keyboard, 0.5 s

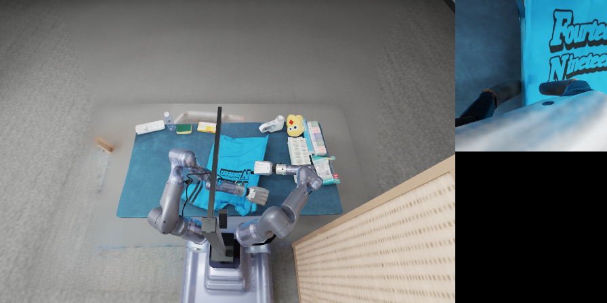R 158 1257 543, -17 98 4, -95 -17 25, 21, tips 14 93 123, 2 113 149, -5 80 82, -21 78 76, -36 78 70. L 135 1165 359, 6 99 13, 97 -3 -25, 4, tips -12 99 113, 6 106 145, 12 75 84, 26 81 77, 40 82 66. Camera 1375, -2 87 49, 100 2 0

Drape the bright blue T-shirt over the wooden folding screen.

R> x21 thumb 1 5 -10 index -1 -11 -5 L> x4
